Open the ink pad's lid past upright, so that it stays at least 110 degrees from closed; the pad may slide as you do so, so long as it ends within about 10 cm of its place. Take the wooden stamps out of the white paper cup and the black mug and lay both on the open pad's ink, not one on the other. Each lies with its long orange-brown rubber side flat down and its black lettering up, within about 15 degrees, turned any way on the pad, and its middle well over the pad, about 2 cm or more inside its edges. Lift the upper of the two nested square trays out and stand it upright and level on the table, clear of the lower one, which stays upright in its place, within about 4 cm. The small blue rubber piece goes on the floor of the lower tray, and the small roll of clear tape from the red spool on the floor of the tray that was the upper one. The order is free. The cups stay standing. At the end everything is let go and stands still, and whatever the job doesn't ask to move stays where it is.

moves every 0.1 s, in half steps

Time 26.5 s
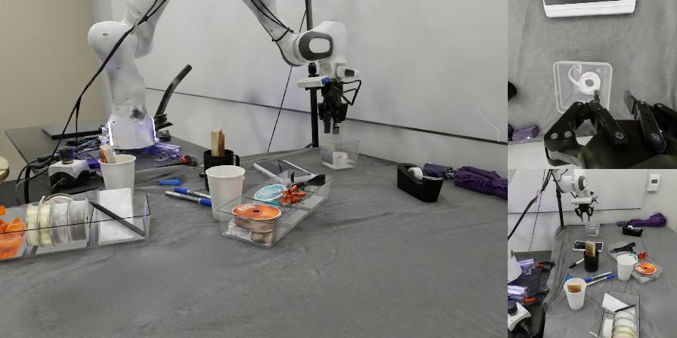C516 R563562565502599490460510591043e459438553

R521534490494502494460
R518516490493500493460
R517504492493500493468
R516500494493500493477
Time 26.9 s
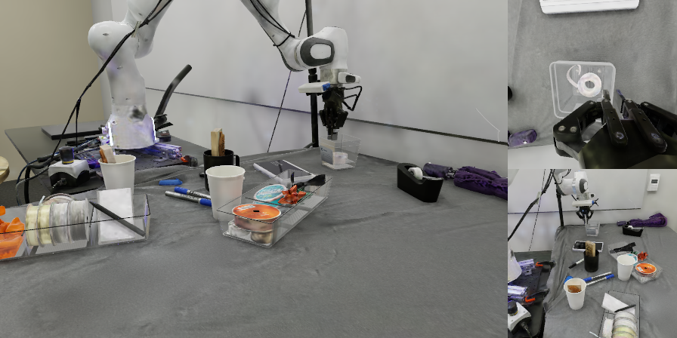C516 R564565564502599490461510591009e461441553

R513498494493500493486
R512500493493500493500
R509502494494500494500
R508502495494500494500
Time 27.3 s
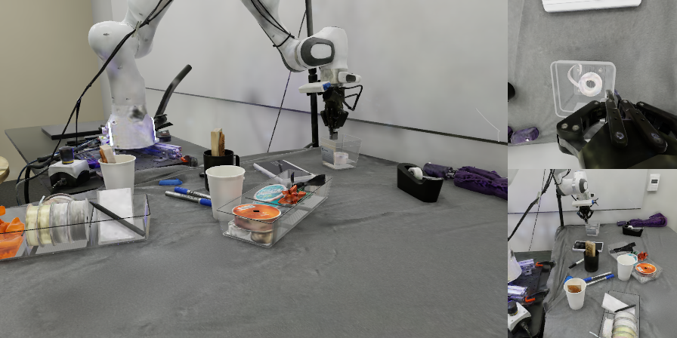C516 R565565564504599488461512591003e461441553

R505500496
R495490497
R485478497
R478458498
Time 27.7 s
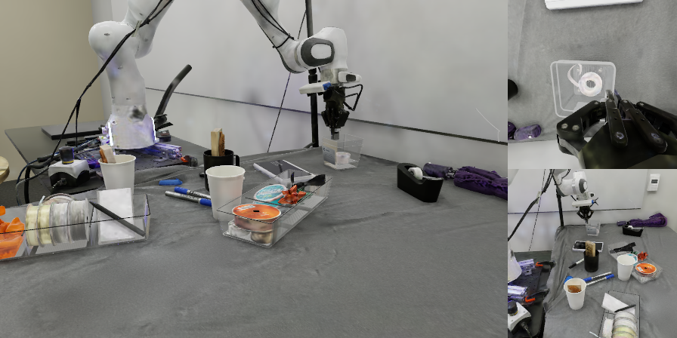C516 R566565564505599487461514591003e461440554

R472436499
R471402498
R469376499
R467360500
